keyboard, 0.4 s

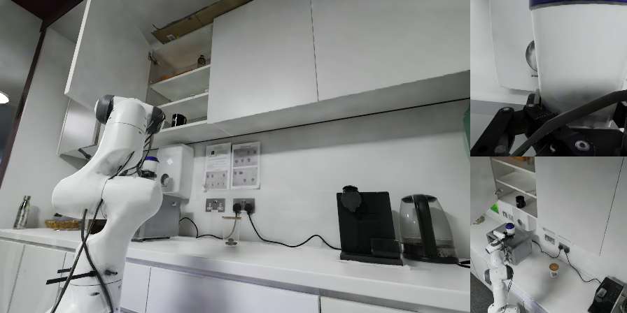R -513 -227 1352, 38 1 93, 93 -2 -38, 72. Camera 130, -1 -26 97, 100 -3 0

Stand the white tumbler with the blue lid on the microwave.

> d1 f27 s2 x40
